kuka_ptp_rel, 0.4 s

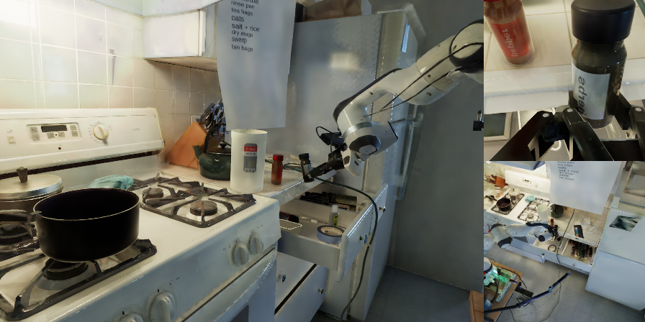R joints -56 42 23 -94 77 164 71, 662 -460 33, 79 -4 -62, -7 -100 -2, 40. Camera 248 643 317, 54 -82 -20, -83 -56 5

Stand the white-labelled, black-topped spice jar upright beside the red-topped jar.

PTP_REL {A1 -2.08, A2 9.58, A3 5.86, A4 10.23, A5 15.81, A6 -4.08, A7 -20.08}
GRIP(2.5)
